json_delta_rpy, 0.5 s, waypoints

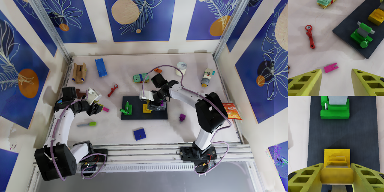R 280 -33 83, 2 53 -85, 100 -2 1, 35. L 260 249 144, 48 -54 -69, -75 -66 0, 41. Camera -169 -15 949, 51 1 -86, -2 -100 -2

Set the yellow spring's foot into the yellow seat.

{"right": {"position": {"x": 1.1, "y": 0.6, "z": -6.7}, "rotation": {"roll": -1.0, "pitch": 0.6, "yaw": -0.5}, "grip": 0.00}, "left": {"position": {"x": -0.3, "y": -0.5, "z": -0.1}, "rotation": {"roll": -0.2, "pitch": -0.2, "yaw": 0.0}, "grip": 0.45}}
